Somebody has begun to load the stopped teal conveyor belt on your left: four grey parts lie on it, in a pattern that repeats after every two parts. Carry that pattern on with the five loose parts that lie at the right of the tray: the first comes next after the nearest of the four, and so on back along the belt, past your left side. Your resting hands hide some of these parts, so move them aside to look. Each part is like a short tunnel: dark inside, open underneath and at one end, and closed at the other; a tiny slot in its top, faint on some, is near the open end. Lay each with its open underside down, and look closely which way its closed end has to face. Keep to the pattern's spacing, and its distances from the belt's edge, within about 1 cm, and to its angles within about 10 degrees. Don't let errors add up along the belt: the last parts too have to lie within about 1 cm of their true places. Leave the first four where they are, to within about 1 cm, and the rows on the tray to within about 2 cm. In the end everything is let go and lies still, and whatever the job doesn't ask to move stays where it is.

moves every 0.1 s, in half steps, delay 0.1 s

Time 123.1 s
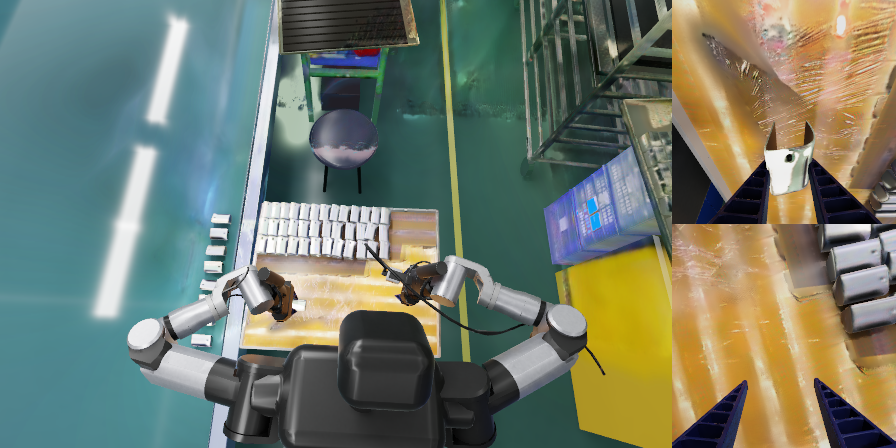C570 R552805312461591512529500596062e630720271 L468810297525597499506500600034e397726260

L470502499e491486480
L468502498e491486480
L480502498
L480502498
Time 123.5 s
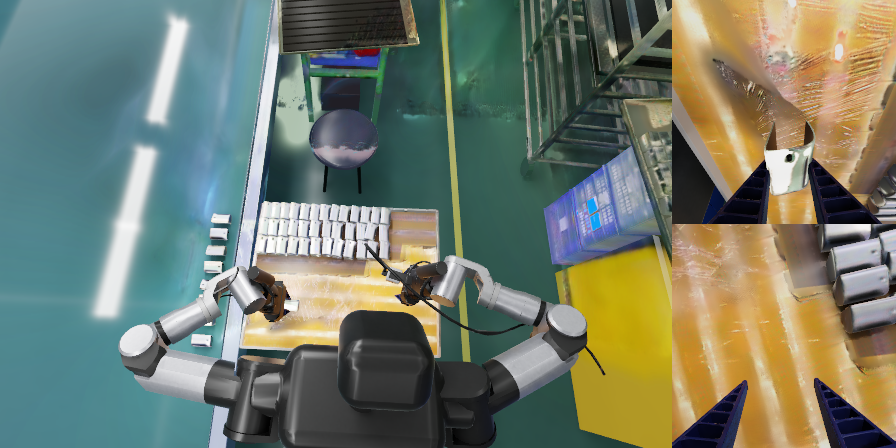C570 R552805312461591512529500596062e630720271 L463810296524597498506500600034e395722257

L476500498
L468502496
L468502496
L468502496
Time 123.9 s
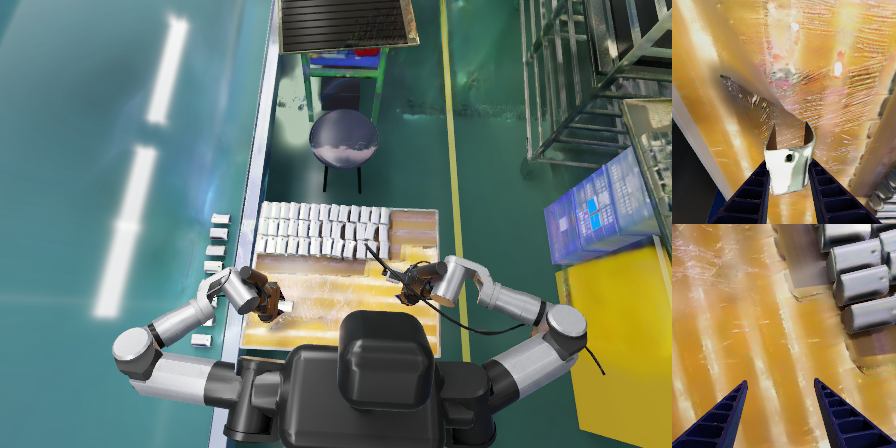C570 R552805312461591512529500596062e630720271 L458810296525597499506500600034e394717255

L470502497
L470502497
L468502496
L480502498
